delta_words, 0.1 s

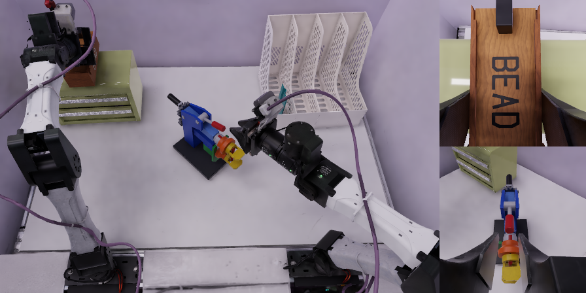R 59 661 448, -69 11 71, 72 -1 70, 26. L -405 698 718, -7 56 82, 100 0 9, 75. Camera 952, 2 86 51, 100 -2 0

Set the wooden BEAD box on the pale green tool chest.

R tipaway 0 open 1 L left 1 down 22 away 4 tipnear 2 close 33
